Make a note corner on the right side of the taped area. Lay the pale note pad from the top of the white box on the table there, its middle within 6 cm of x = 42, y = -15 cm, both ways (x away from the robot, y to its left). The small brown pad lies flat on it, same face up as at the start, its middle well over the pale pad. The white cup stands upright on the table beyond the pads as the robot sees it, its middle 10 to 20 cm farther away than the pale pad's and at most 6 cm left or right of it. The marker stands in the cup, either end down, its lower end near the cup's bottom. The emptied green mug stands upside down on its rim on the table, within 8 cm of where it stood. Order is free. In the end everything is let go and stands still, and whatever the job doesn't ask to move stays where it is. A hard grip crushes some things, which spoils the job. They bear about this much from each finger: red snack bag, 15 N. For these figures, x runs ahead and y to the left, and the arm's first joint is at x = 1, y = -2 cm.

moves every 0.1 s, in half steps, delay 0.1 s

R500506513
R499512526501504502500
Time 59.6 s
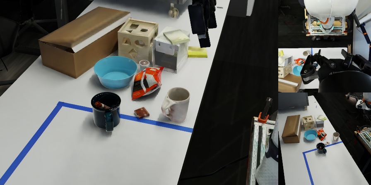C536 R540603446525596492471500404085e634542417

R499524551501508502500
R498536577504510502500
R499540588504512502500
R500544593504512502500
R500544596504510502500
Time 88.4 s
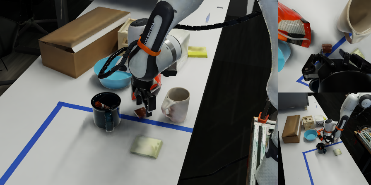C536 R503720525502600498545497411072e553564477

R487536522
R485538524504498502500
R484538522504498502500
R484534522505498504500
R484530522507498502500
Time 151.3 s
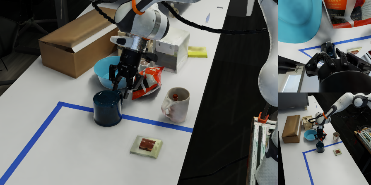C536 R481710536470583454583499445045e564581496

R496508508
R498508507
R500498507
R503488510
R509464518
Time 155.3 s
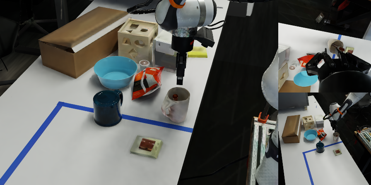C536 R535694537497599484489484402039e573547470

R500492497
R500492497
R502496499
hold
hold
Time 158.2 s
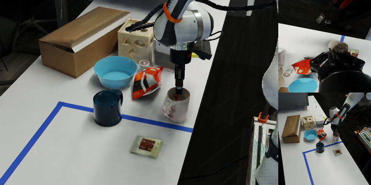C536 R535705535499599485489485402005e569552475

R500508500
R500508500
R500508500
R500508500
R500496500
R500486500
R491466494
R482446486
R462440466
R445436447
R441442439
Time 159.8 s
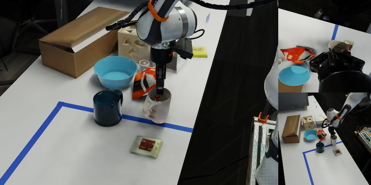C536 R515699525498599485491485401005e565550469

R456466435
R447466430
R460466440
R453470445
R447472450
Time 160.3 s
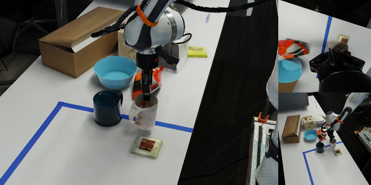C536 R504698515498599485491485402005e561549466

R434474450
R447476460
R439484463
R436492466
R426496466
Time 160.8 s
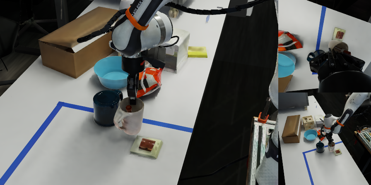C536 R492696508497599486491485402005e558550463

R439498473
R437502473
R436504476
R436504476
R446502478
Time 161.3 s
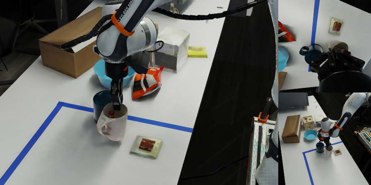C536 R478698503496599485490485402005e552554463

R460508483
R472512489
R482514493501502494495
R486512495
R488510497
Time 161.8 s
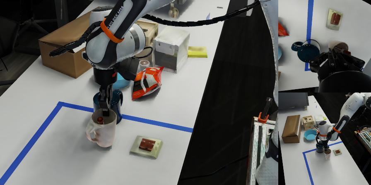C536 R472702500497599484490484402005e547558464

R492502499
R494502499
R498504501
R500506503
R500504503
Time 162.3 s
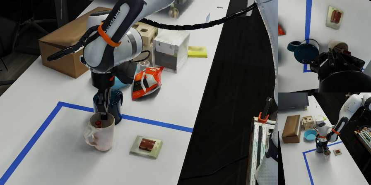C536 R471705499497599483490483402005e545560465

hold
hold
hold
hold
hold
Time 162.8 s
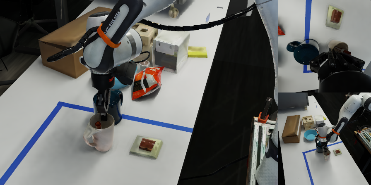C536 R470705499497599483490483402005e545560465

hold
R502498503
R502498503
R504498505
R504498505
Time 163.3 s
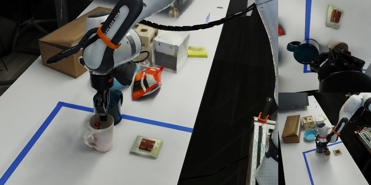C536 R470705499498599485489484402005e545560465

R505498504
R504498502
hold
hold
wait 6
R502498499500500500527
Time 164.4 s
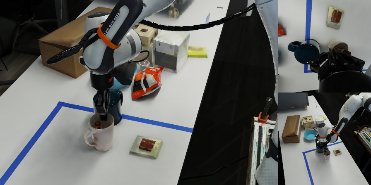C536 R470705500499599485489485402005e545560465

R502498499500500500527
R502498499500500500526
R500498497500500500516
R499498496500500500507
R499498496
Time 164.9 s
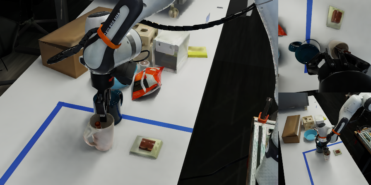C536 R471705500499599485489485402032e545560464

R500498497
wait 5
R503490500
R504478502
R504448505
R506420508
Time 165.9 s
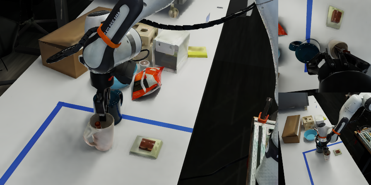C536 R470702500498599486489486402032e547558463

R508392507
R509372506
R511386502
R512408499
R514448495
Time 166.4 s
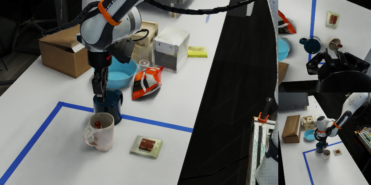C536 R469683502497599487489486402032e552551459

R514480495
R512500496
R508508497
R504506499
hold
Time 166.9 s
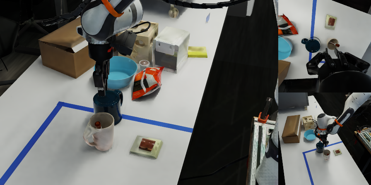C536 R471680501498599486489486402032e555548457

hold
R496502501
R493502500
R493500500
R493500500
R493502500
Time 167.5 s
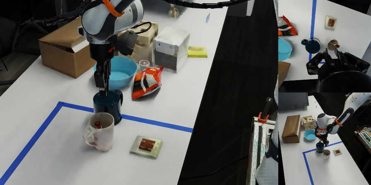C536 R472680501499599485488485402032e555548457

R494502502
R495502504
R497502502
hold
hold
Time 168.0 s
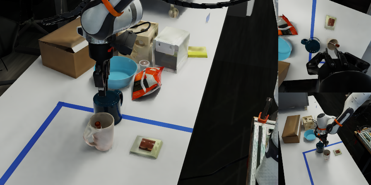C536 R471680502499599485488485402032e555549458

hold
hold
hold
hold
hold
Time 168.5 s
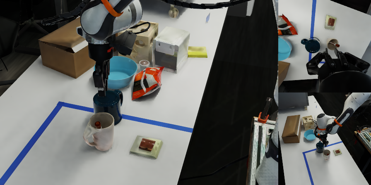C536 R471680501499599485488485402032e555549458

hold
hold
hold
hold
hold
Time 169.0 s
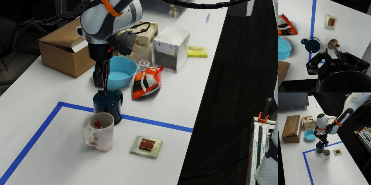C536 R471680501499599485489485402032e555549458

hold
hold
hold
hold
hold
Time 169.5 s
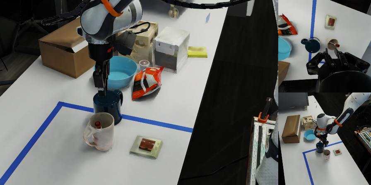C536 R471680501499599485489485402032e555549458

done
